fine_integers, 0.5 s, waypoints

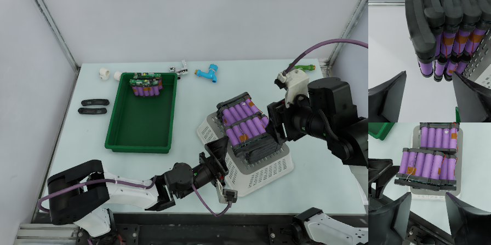R 211 -193 346, 67 40 -63, 51 -86 0, 50. L 216 -71 208, 53 -85 -2, -2 1 -100, 68. Camera -177 4 963, 54 6 -84, 2 -100 -6
21069,-19342,34649,-25472,-6973,-12227,5019,21552,-7077,20753,-5651,19270,-18893,6778

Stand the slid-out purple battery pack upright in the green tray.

21017,-19364,34649,-25371,-7051,-12325,5022,23682,-8764,21233,-4569,20239,-19942,6754
